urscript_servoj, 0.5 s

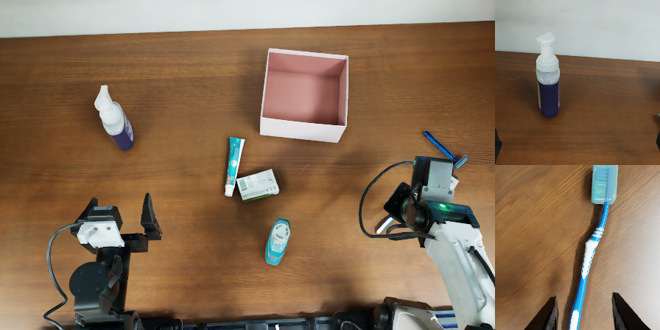R joints -11 69 33 -33 11 27, 238 -328 68, 33 -24 -91, -63 -77 -2, 34. L joints 1 1 1 -8 2 -4, 242 246 175, 99 -1 -14, 0 -100 9, 98. Camera 20 25 910, 36 -2 -93, -4 -100 0
servoj([-0.1922, 1.1991, 0.5763, -0.5839, 0.1846, 0.4792]) # right
rq_move(166) # right
servoj([0.0210, 0.0174, 0.0245, -0.1436, 0.0426, -0.0677]) # left
rq_move(1) # left

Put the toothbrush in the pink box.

servoj([-0.2008, 1.3810, 0.7134, -0.6584, 0.2239, 0.6690]) # right
rq_move(167) # right
